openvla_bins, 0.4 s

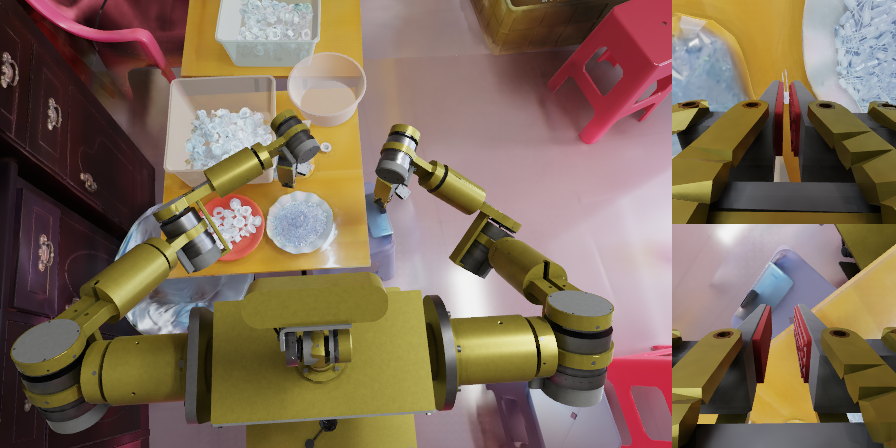R 135 -65 1265, -1 32 95, -59 76 -26, 16. L -130 -121 1345, -5 29 96, -16 94 -30, 4. Camera 1286, 0 -33 -94

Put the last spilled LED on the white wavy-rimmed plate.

128 128 128 128 128 128 55 131 123 112 128 128 128 0
